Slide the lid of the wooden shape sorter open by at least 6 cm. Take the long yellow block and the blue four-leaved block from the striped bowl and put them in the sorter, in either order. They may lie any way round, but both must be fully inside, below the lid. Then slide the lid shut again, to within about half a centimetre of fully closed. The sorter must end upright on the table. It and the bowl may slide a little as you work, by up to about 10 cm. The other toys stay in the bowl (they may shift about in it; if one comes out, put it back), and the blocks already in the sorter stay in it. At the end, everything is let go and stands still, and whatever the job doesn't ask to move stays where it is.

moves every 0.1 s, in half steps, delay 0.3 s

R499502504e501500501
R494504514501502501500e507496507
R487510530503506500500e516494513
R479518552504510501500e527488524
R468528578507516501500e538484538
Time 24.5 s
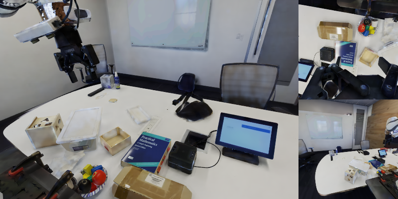C527 R445545366518598493409520536087e363453277

R457538598509520503500e548480553
R447544613510522504500e554478568
R436550625510526507500e558476580
R424556633510530507500e561478594
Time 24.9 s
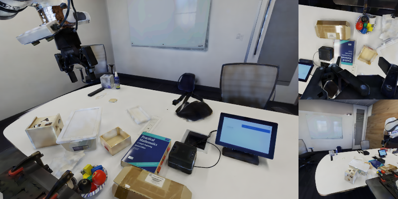C527 R442548371518598495410519540087e365452278

R412564641509532508500e560480607
R398572643510536510500e554484618
R384580644509538511500e546490630
R369586638507540510500e536496637
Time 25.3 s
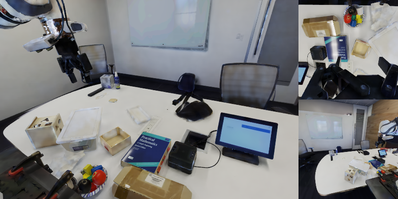C527 R432555387516599498415515551087e372449286

R357592631506540511500e526504641
R345598623506542511500e514510643
R338604610506544511500e502518643
R332606596503544511500e491526640
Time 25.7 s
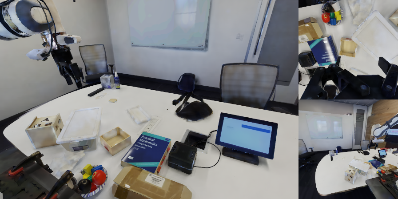C527 R413566405512599501425508566087e378448301

R331610580501544510500e482532634
R329608568500542511500e473536627
R332608553501542510500e461542619
R343604539500540508500e454544609
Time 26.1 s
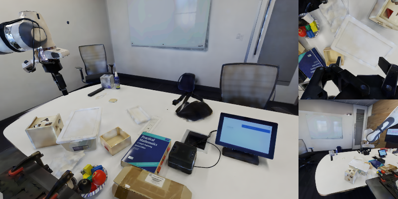C527 R389580419507600502439503579087e378449318

R357600528499540507500e450546596
R371592519499536507500e448546587
R387584515499534504500e450544574
R402574511500530503500e452542563
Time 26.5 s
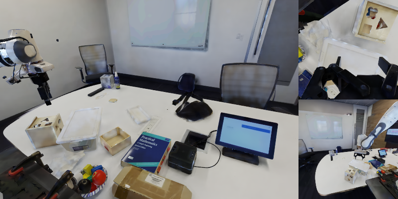C527 R363595424503600501455500589087e373454333

R419562508500526503500e458536551
R436550507500520503500e466530540
R458534509500516503500e475522528
R477520511501510501500e485516518
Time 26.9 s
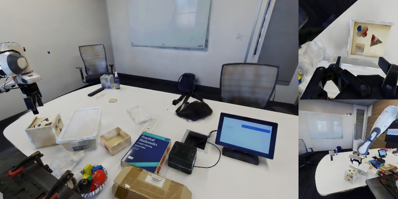C527 R345607423501600500468500595087e366459343

R487510513501508501500
R493504513501506501500
R496502513
R494502511
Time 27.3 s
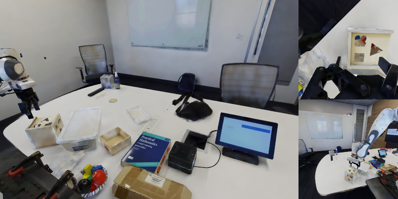C527 R339612422500600499474501597087e363462346

R496504510
R497504509
R497504506
R499504504
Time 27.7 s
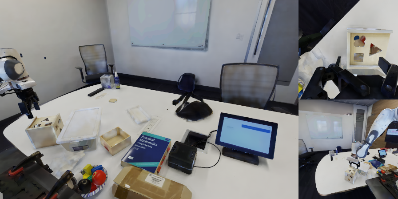C527 R339611423500600500475500597087e363462346

hold
hold
hold
hold
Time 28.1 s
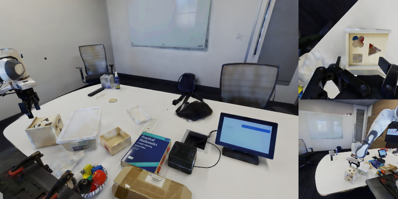C527 R339612424499600500476500597087e362463347

hold
R501514499500500500460
R504530499500498500460
R507546496500498500460
R510556496500498500460
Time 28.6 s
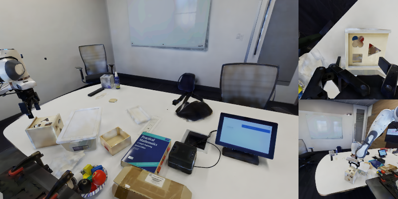C527 R339612424499600500476500597086e362463348

R511560497499496499460
R510560499499496499460
R507554501500496500460
R504548504500496500462
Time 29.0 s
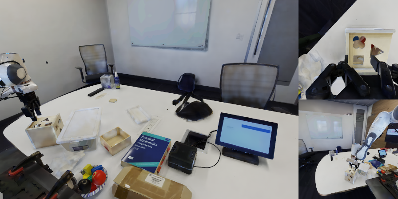C527 R339618424500600500477500597052e361466351

R501534504500494500471
R501526504500494500480
R501522504500496500490
R501518504
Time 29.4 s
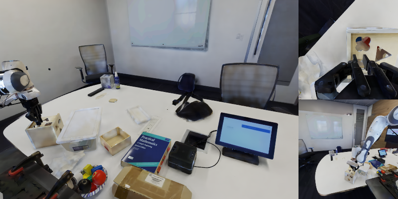C527 R340625423500600500477500597015e360470355

R503516503
R503516503
R503516503
R501516501
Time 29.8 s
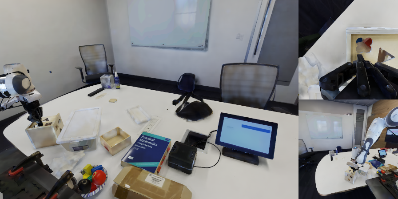C527 R340629423500600500477500597000e359472357

R501516501
R501518501
R503522500
R501522499
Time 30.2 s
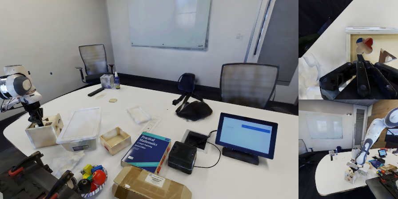C527 R340630423500600500477500597000e359473358

R503520497
R503520494
R503520494
R503520494
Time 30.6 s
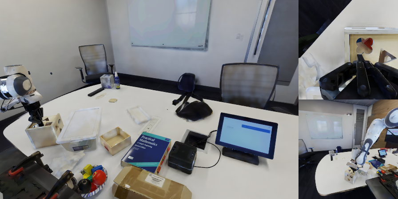C527 R340630424500600501477499597000e359473359

R503520494
R503520494
R503520494
R497520517
R492520540
R483522565
R481524579496494499500
R479526589494494500500
R478528593494494500500
R483530568493496499500
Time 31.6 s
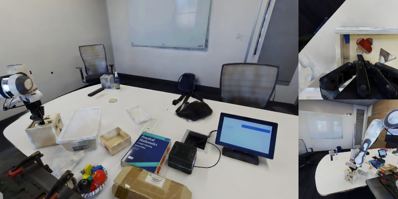C527 R338630430499600502477497597000e358476360

R483530568493496499500
R485532569492496500500
R483532571492496500500
R483532568492496500500
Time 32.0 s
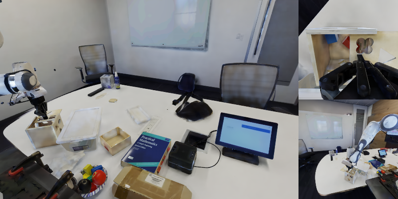C527 R335630443500600503476497597000e357481365

R488534550492496500500
R493534533493496501500
R499508516493496501500
R501480501493496501500
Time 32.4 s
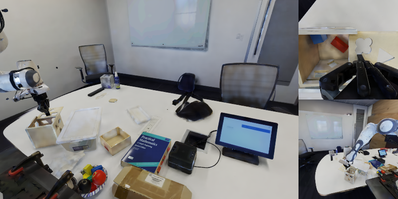C527 R332630454500600503476497597000e356486368

R507440479493496501540
R512404462493496501540
R521380431493496501540
R528362404493496501540
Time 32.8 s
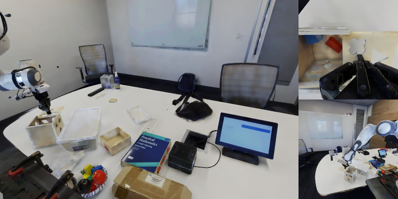C527 R331630458500600503476497597001e356488369

R526388408493496501540
R522422421492496500535
R517456440492496500526
R511480455492496500517
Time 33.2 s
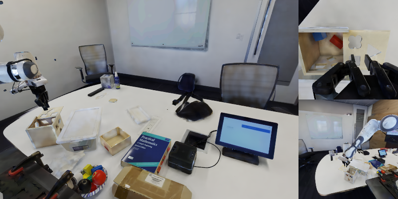C527 R332618455500600503476497597033e357480364

R500500500500500500509
R500500500
R499498504
R499498504
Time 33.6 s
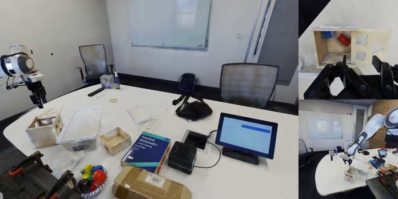C527 R334611449500600502477498597063e359473359

R499498504
R499498504
R499498504
R499498504
R499498504
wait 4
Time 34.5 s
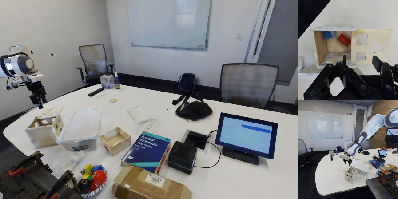C527 R333611449500600503476498597064e359473359

hold
hold
hold
hold
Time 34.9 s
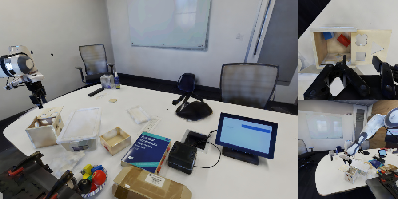C527 R333611449499600503477497597064e359473359

hold
hold
R516502498499502499500e506498500
R557508494497510500500e521496501
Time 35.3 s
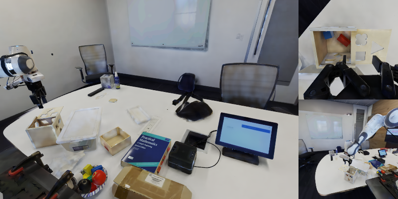C527 R334611450500600503477497597064e360473359

R620516484494522500500e545492503
R689528465492534500500e572486501
R750536435489546500500e598478492
R691524438492534500500e576478488
R706522408492540503500e586472475
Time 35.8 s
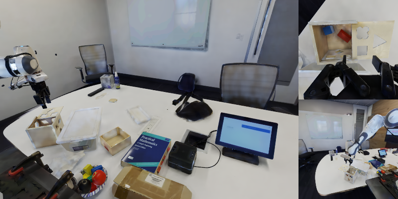C527 R342613450500600502483499598064e363473360

R716520373492546503500e592466461
R745524326487558504500e609460447
R684514356490544504500e582464451
R679512331492548506500e583464441
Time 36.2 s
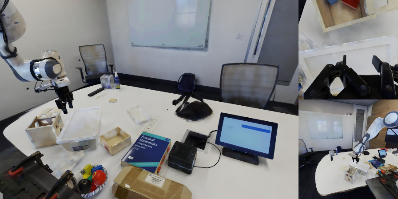C527 R377619442501600496505504600064e377472360

R659510308492552506500e577462430
R651512273490560507500e582460417
R604506321494546506500e556466432
R584502321494546506500e549466428
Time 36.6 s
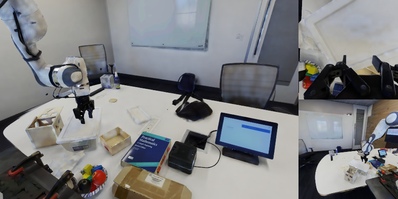C527 R411624420498599490531510595064e392470355

R557498329496542507500e538468430
R543498329496542507500e533470429
R529496346497538506500e526472433
R513492387499528504500e512476448
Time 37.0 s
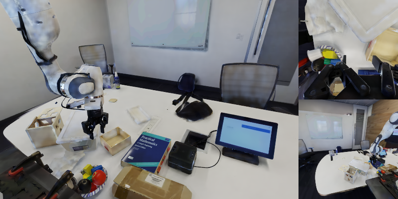C527 R432628392492599486554516583064e404467346

R497488438500516503500e500480466
R487486473501506501500
R484488493
R484488496
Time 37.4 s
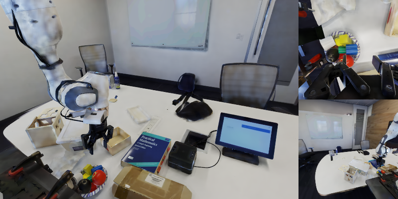C527 R439629371487598485568520571064e409465339

R489490494
R490490493
R490492493
R493494496
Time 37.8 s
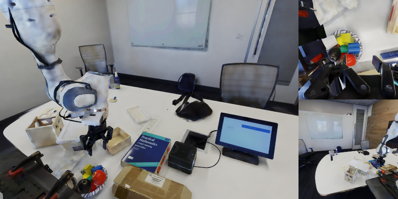C527 R438629369486598485568520570064e409464337

R496496499
hold
hold
hold
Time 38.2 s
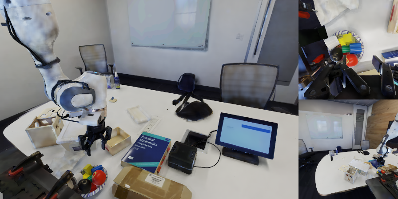C527 R437627368486598486570520569064e408463336

hold
R503502500
R504502499
R504502499
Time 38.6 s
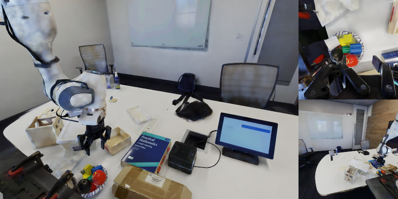C527 R437627369486598486569519570064e408462336

R504502499
R504502499
R504502499
hold
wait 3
